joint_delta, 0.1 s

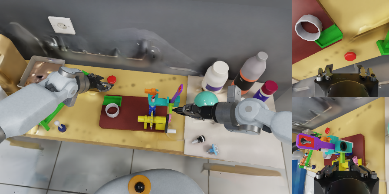R joints 69 3 -134 120 143 -18 10, 412 -203 168, 47 59 -66, -19 -66 -73, 25. L joints -19 -57 82 -74 95 -25 -8, 657 43 90, 42 -48 -77, 76 65 1, 60. Camera 84 -4 991, 45 -10 -89, -23 -97 0

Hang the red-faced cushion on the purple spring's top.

R500500500500500500500499 L517497492516482506524501
